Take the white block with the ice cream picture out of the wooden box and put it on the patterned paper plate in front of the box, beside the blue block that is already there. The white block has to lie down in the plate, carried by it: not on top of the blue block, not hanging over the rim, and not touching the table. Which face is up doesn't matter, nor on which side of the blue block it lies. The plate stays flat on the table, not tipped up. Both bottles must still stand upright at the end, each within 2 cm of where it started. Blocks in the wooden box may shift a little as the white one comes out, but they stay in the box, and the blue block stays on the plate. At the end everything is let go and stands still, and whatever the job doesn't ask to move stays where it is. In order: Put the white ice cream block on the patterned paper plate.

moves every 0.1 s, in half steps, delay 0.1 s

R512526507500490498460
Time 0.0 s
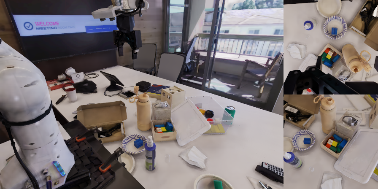C526 R483533402499600498433500574087e397451320

R525552515502482498460
R537576522502472496460
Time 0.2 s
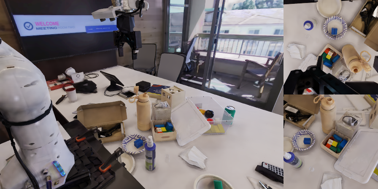C526 R483534402499600498432500573081e397450321

R533564518502478496467
R537568518502476496477
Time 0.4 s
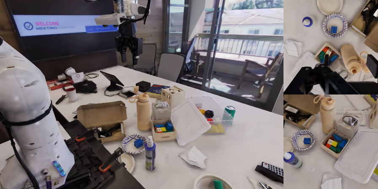C526 R485539404499600499428500569062e399450322

R541570520502472494486
R547578523502468492500
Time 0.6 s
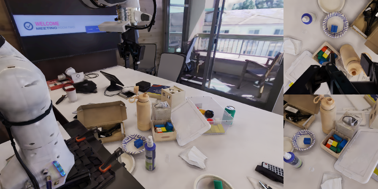C526 R487544405500600500424500565045e402448324

R537560518502476494500
R537564518500474494500
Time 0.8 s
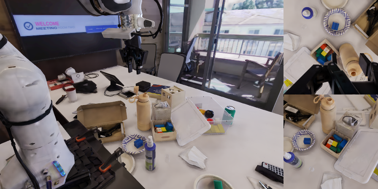C526 R489548406501600500421500561043e405448326

R541568520502472492500
R545580523502468492500
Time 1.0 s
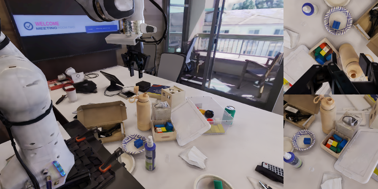C526 R491554408501600501417501555043e409447329

R535562516502476494500
R537566518502474494500
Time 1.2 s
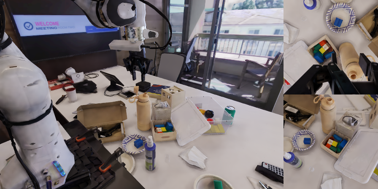C526 R494559409502600502413501550043e412446332

R541570520502472492500
R545580523502468492500
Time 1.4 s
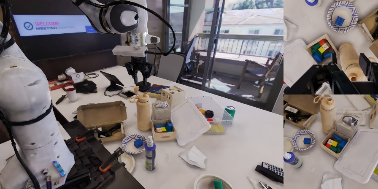C526 R496564411503600502411502545043e416446335

R535562516502474494500
R537568518500474494500
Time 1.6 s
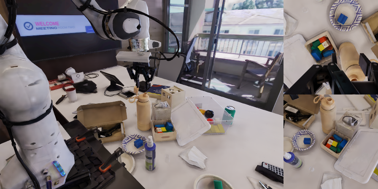C526 R498570412504600503408502538043e420446339

R541570520502472492500
R545578527504468492500
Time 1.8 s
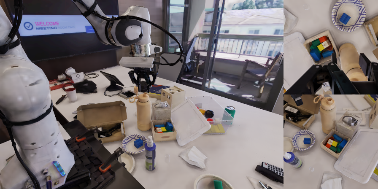C526 R500574413505600504406503533043e423446342

R537560520502476494500
R539566522502476496500
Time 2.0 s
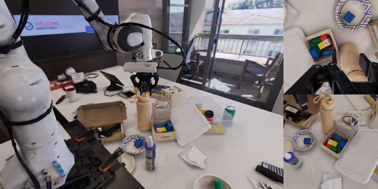C526 R502580414506600504404505526043e427447346

R542570528504474494500
R548578535506470494500
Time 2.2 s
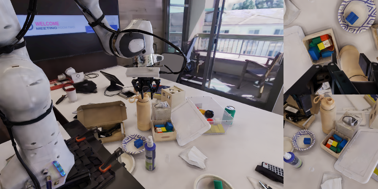C526 R503585414507600505402506520043e431448350

R540562528504478496500
R542568528504476496500
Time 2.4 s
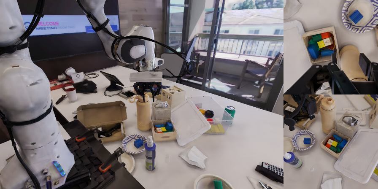C526 R505590416507600506401506513043e435449354

R544572531504474494500
R548580533504470492500
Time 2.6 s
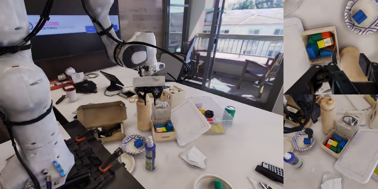C526 R507594416507600507401506510043e438451357

R540564528504478494500
R542570528504476494500
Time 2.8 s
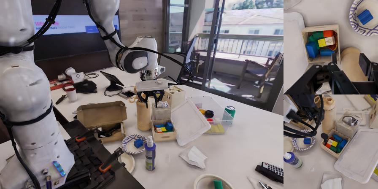C526 R509600418508599508400508501043e443453362

R544574529506474494500
R548582531506470494500
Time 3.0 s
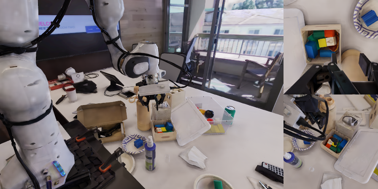C526 R511605419508599509401509495043e447456366

R541566526504478496500
R541570526504482496500
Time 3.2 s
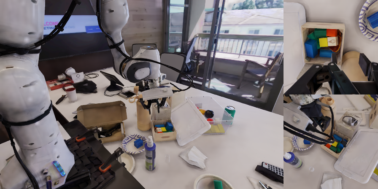C526 R513611420508599510401510488043e451459368

R542576530506484496500
R542580532506486494500
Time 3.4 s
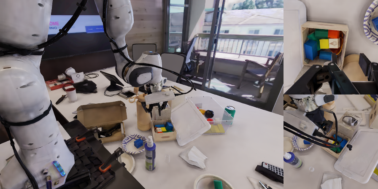C526 R514614421508599510402510485043e455462370

R536568528506490496500
R535562526504492496500
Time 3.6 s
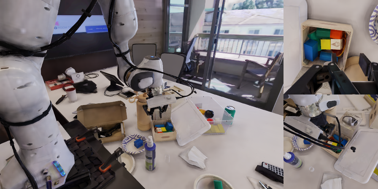C526 R516621422508599511402510481043e460467373

R531552524504496496500
R529546524504496496500
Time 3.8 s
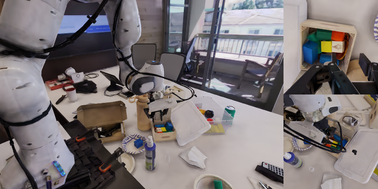C526 R517626423508599511403510479043e463470375

R527540522504498496500
R525534519
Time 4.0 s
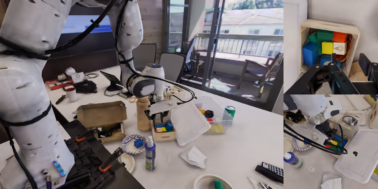C526 R518629424508599511403511479043e465473376

R523528517
R521522517
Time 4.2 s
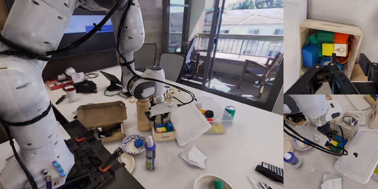C526 R519632424508599511403511479043e467475377

R521520515
R519518515504498496500
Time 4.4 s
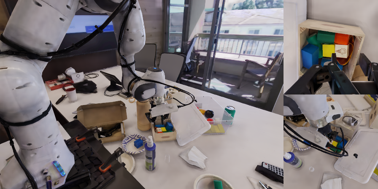C526 R519633425508599511403511479043e468477378

R519518515504498496500
R519514513504498498500
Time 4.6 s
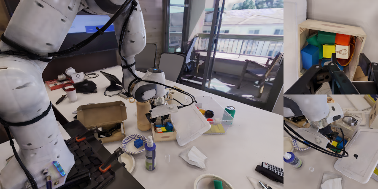C526 R519635425508599511403511479043e468478379

R517508513
R517504513504498496500
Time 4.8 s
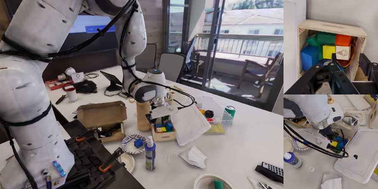C526 R520636425508599511403511479043e469479379

R515500511504496496500
R513500511504496496500
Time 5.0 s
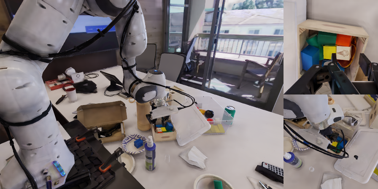C526 R520636425508599511403511479043e469479379

R513500511504496496500
R512500509
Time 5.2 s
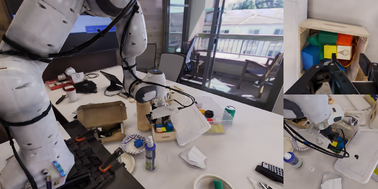C526 R520636426509599512403511479043e470479379

R510500505
R506500502
